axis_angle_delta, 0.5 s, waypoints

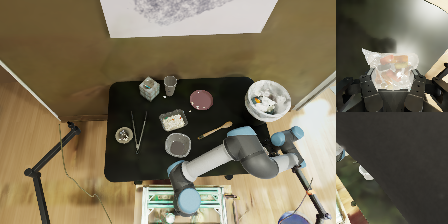R 326 -546 75, -15 32 -94, -91 -41 0, 56. Camera -86 140 1496, 45 -2 -89, 0 -100 2

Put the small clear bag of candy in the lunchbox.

position: 1.2 17.9 6.9; rotation: -0.82 0.08 -0.57 19.7; gripper: 1.6
